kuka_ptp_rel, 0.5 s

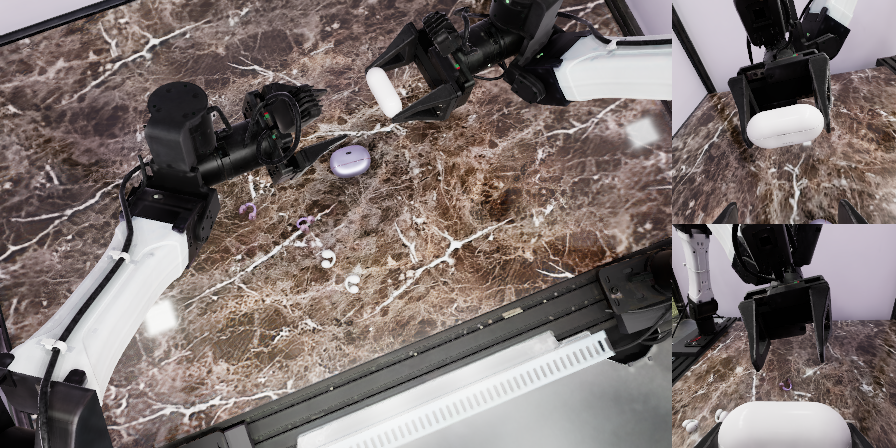R joints 27 116 63 46 -73 -5, 358 -72 188, -9 100 -3, 100 9 -4, 68. L joints -34 110 69 20 49 26, 352 11 193, 9 -97 -23, -98 -5 -17, 58. Camera 126 91 766, 17 -7 -98, -37 -93 0

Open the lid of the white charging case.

R: PTP_REL {A1 -0.11, A2 -0.01, A3 -0.03, A4 -0.45, A5 0.07, A6 0.00}
R: GRIP(64.0)
L: PTP_REL {A1 -1.44, A2 1.97, A3 4.24, A4 -3.04, A5 -1.62, A6 -3.58}
